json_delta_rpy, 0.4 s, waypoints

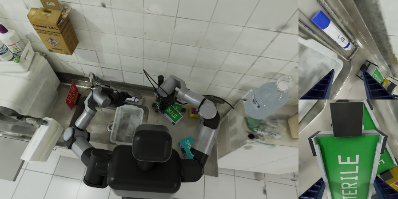R 412 -127 120, -2 -3 -100, 73 -68 1, 80. L 478 151 104, 42 -47 -78, 49 -60 63, 53. Camera -109 -14 1239, 47 1 -88, 5 -100 1

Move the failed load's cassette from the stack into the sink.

{"right": {"position": {"x": -33.4, "y": 18.5, "z": 9.9}, "rotation": {"roll": 1.9, "pitch": -1.3, "yaw": -35.5}, "grip": 0.58}, "left": {"position": {"x": -55.9, "y": -11.9, "z": 25.9}, "rotation": {"roll": 8.4, "pitch": -21.0, "yaw": -27.5}, "grip": 0.68}}
